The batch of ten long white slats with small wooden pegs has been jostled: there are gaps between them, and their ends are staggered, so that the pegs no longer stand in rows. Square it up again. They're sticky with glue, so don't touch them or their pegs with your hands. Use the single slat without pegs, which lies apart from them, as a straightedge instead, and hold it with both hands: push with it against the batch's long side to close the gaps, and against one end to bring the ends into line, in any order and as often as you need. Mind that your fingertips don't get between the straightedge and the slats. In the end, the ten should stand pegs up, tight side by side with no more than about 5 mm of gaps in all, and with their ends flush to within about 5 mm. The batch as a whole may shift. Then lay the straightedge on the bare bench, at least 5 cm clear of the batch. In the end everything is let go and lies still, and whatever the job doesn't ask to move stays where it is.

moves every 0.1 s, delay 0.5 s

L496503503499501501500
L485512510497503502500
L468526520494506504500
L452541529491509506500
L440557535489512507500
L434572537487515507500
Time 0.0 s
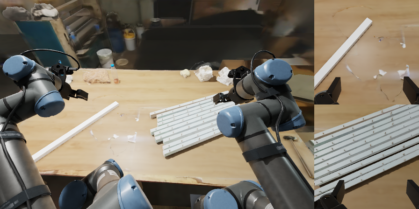C546 R580624371502587549600500496087 L398624380502587549600501495088

L431586535485518507500
L432598531484519507500
L437605524484520506500
L445608516484520505500
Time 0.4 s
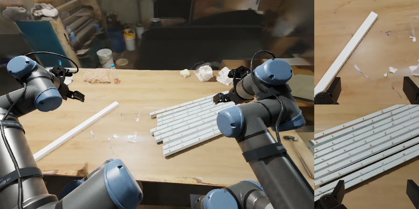C546 R580624371502587549600500496087 L383637389500591540599506485088

L454605508485520503500
L463597502486518502500
L472583498489515501500
L481565496491512501500
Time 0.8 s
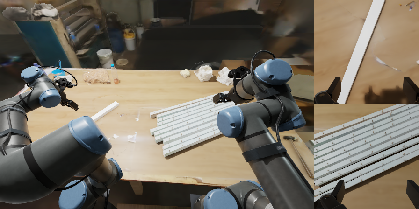C546 R580624371502587549600500496087 L362666399500597524593509464088

L489541496495507500500
L495519498497503500500
L499505499
hold
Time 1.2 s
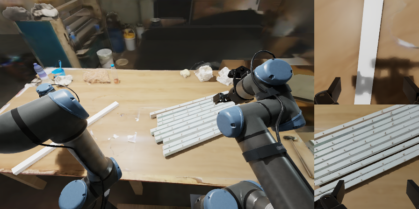C546 R580624371502587549600500496087 L345702402500600506581504441088

hold
hold
L500506500500500500484
L500512500500500500484
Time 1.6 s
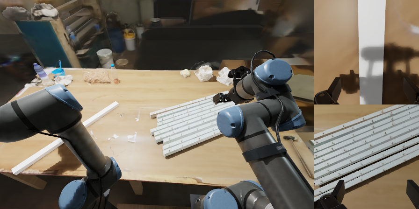C546 R580624371502587549600500496087 L342716401500600500576500435088

L500517500500500500486
L500517500
L500517499
L501517499
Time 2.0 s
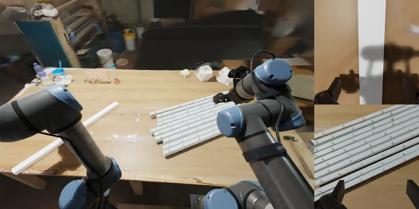C546 R580624371502587549600500496087 L342716401500600500576500435087

L501512499
L500508500500501500493
L500505500500501500493
L500505500500500500486
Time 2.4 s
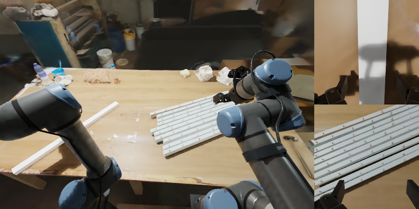C546 R580624371502587549600500496087 L342722401500600500576500435072

L500503500500500500493
L500502500500500500460
L500501500500500500460
L500501500500500500460
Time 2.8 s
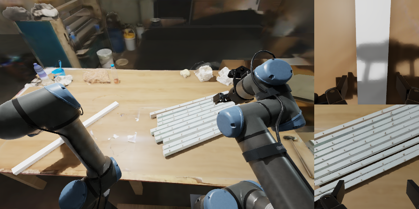C546 R580624371502587549600500496087 L342725401500600500575500434068

L500501499500500500460
L500500499500500500460
L500500499500500499460
L501500499
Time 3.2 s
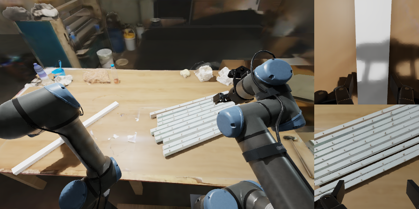C546 R580624371502587549600500496087 L342726401500600500575500434050

L501501499
L500501500
hold
L500495500
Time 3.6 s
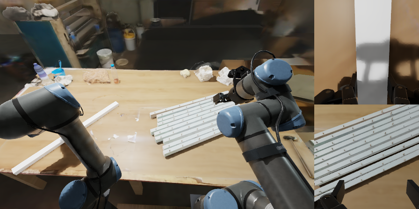C546 R580624371502587549600500496087 L342726401500600500575500434044

L500490500
L500471500
L499454501
L498438501
L499434501
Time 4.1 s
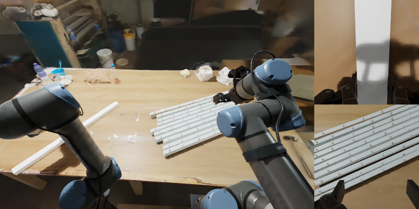C546 R580624371502587549600500496087 L342726401500600500575500434044

L498456501
L499480501
hold
hold
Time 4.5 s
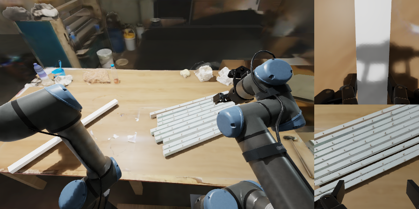C546 R580624371502587549600500496087 L342716400501600499575499434044

L502499503500502501490
L511500510500508501490
L525501521500517500490
L539502532500526500490
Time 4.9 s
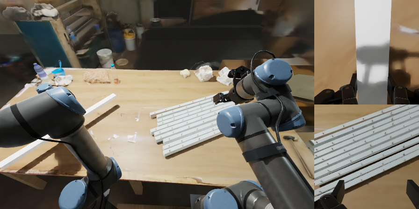C546 R580624371502587549600500496087 L342702401501600500575499434044

L553502540500534500490
L567503544501540500490
L579504546501546500490
L589506544500549500490
L598506541500552500490
L604506535500553500490
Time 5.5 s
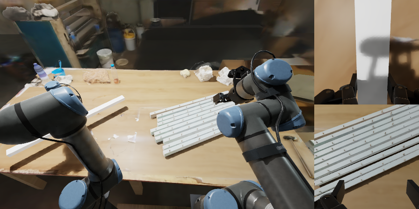C546 R580624371502587549600500496087 L352703409500600499558499419044

L608507527500553500490
L608507520500551500490
L604507512500548500490
L597506505500545500490
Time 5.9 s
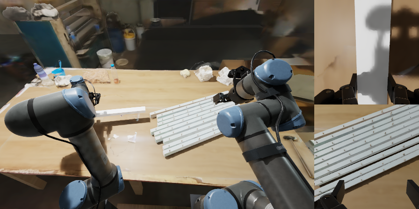C546 R580624371502587549600500496087 L381705425500600500504500400044

L587506499500539500490
L572505496500532500490
L554504496500524500490
L533502497501515500490
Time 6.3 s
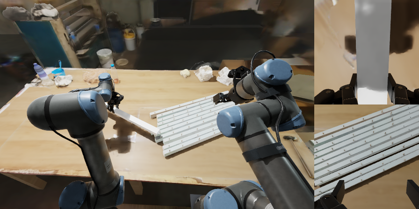C546 R580624371502587549600500496087 L419708435500600499442500419044

L515500499501507500490
L504499501
hold
hold
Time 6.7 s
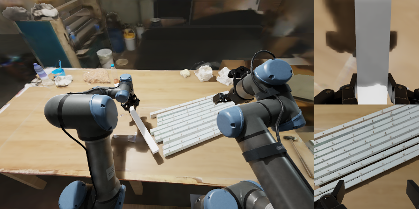C546 R580624371502587549600500496087 L452710435500600499409500458044

hold
R492505505499499500500
R471520517496496501500
R439542531491492503500
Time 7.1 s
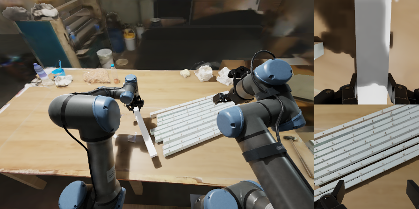C546 R580624371502587549600500496087 L455711434500600500407500463044

R407565537486488503500
R382583531483485502500
R418558516488489501500
R411565503487489500500
R399578488486488498500
R410570487488490497500
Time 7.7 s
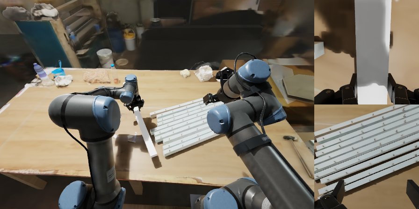C546 R561637380496591540600502505087 L455710435500600500407500463044

R420568474488490496500
R423571462488490495500
R408590446485487493500
R436569450490491493500
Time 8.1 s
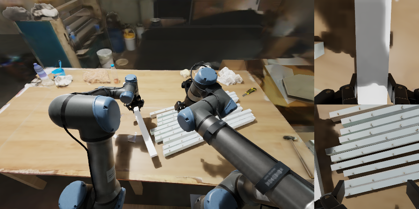C546 R531658383491596525598504517087 L455710435500600500407500463044

R462543465494495495500
R484519483497498498500
R496505496
hold
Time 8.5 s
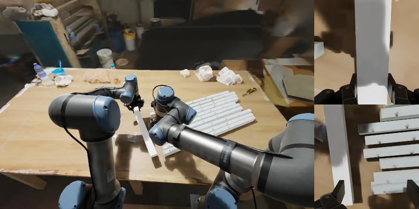C546 R494691369496600506595502533087 L455710435500600500407500463044

hold
hold
hold
R500506500501500500485
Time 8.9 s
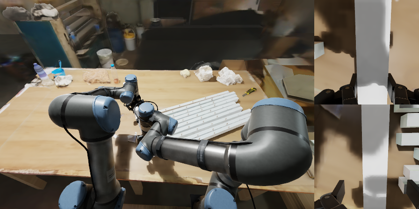C546 R485701360500600500593500537087 L455710435500600500407500463044

R500512500500500500485
R501517499500500500485
R501517500
R502516499
R502514500
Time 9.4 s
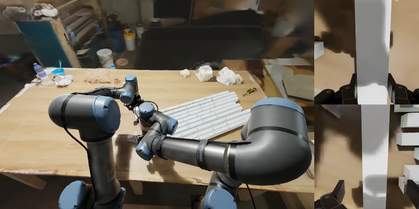C546 R485702360500600500593500537087 L455710435500600500407500463044

R502510499500500499493
R501508500500500499493
R501505499500500500486
R500504499500500500492
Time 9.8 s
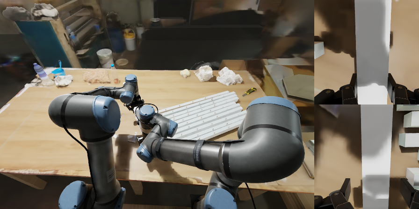C546 R485708360500600500593500537073 L455710435500600500407500463044

R501502499500500500460
R500500500500500500460
R500500500500500500460
R500500500500500500460
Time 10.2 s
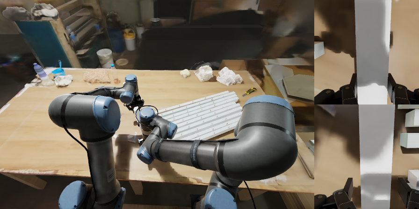C546 R485711360500600500593500537065 L455710435500600500407500463044

R500500500500500500460
R500500500500500500460
hold
hold
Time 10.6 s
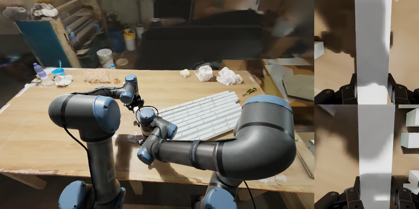C546 R485711360500600500593500537043 L455710435500600500407500463044

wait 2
R502503501 L502503500
R504505501 L503506501
R505507502 L505509501
R505507502 L504510501
R504507502 L504509501
R504506501 L503508501
R503505501 L503507501
